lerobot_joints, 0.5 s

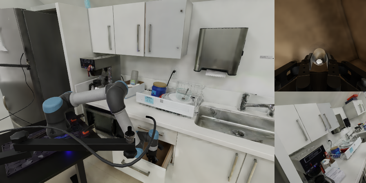R joints -234 -15 82 -156 -91 -45, 494 -449 -307, -3 2 -100, -14 -99 -1, 30. Camera -196 -978 657, 66 66 -37, 71 -71 0
{"j1.pos": -233.6, "j2.pos": -14.8, "j3.pos": 82.0, "j4.pos": -155.6, "j5.pos": -90.6, "j6.pos": -45.3, "grip.pos": 35}

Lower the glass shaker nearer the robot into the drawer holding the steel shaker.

{"j1.pos": -233.6, "j2.pos": -10.8, "j3.pos": 78.9, "j4.pos": -156.7, "j5.pos": -90.6, "j6.pos": -45.3, "grip.pos": 0}
